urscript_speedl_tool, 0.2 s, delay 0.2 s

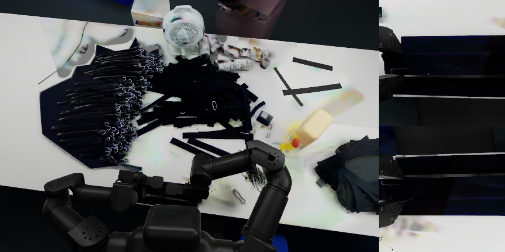R 33 1214 143, 0 100 0, 12 0 99, 35. L -214 1215 171, 1 100 0, -13 0 -99, 35. Camera 1267, 1 92 39, 100 -1 0

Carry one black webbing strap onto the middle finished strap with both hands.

speedl(in_tool([0.000, -0.002, 0.047, -0.01, 0.01, 0.04]), a=5) # right
rq_move(255) # right
speedl(in_tool([0.002, -0.008, 0.043, 0.00, 0.01, 0.05]), a=5) # left
rq_move(255) # left
